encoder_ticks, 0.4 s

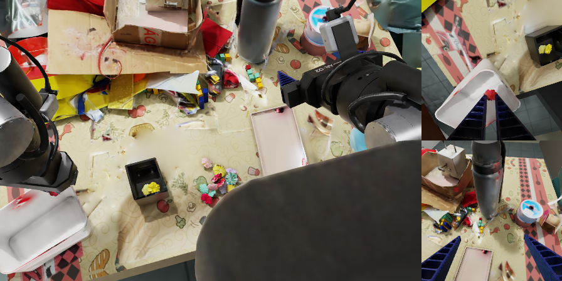R joints -10 -8 -6 -139 -14 87 -93, 435 -221 179, 80 12 -59, 15 -99 0, 103. L joints -66 72 -56 -110 85 88 57, 345 244 142, 1 0 -100, -37 -93 0, 15. Camera 101 46 836, 34 -10 -93, -27 -96 0
1937,1962,1975,469,1887,3042,992,103,1300,2864,1408,801,3013,3051,2701,15

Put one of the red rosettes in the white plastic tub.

1937,1962,1975,469,1887,3042,992,103,1429,2892,1359,769,2915,2927,2718,0
